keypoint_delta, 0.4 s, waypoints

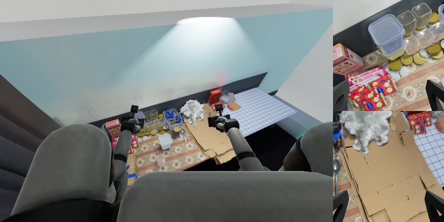R 339 627 520, 12 68 72, 98 -18 1, 89. L -226 630 515, -13 67 73, 98 21 -2, 89. Base. Camera 1004, -1 72 69, 100 1 0

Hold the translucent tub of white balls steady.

R500500500500500500500500500 B519508495
